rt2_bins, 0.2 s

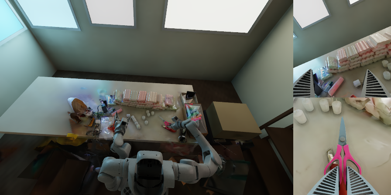R 520 -234 57, 35 35 -87, 69 -72 -2, 16. L 456 250 339, 92 9 -38, -8 -91 -41, 119. Camera -114 29 1327, 63 1 -78, 6 -100 3

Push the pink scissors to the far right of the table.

0 149 131 122 127 128 129 255 128 128 128 128 128 128 2
